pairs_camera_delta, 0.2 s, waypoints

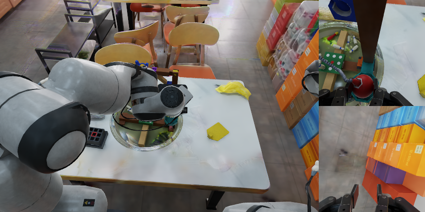R 658 -15 745, 49 52 71, 85 -46 -25, 37. L 56 30 976, 6 16 99, 100 3 -6, 40. Camera 952, 0 -63 -78

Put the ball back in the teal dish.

R: position x=+0 y=+0 z=+0 rotation rx=+0.0 ry=+0.0 rz=+0.1 grip=+1 | L: position x=+1 y=+3 z=+2 rotation rx=-0.4 ry=-1.4 rz=+0.5 grip=-39
